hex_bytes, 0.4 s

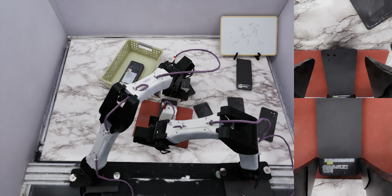R 52 905 335, 15 72 68, 98 0 -21, 76. L 88 877 495, 8 94 34, 98 0 -21, 92. Camera 940, -2 87 49, 100 2 0

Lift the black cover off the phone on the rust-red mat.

7C48198497FF80780054779F7EE8B18057FA7FF000
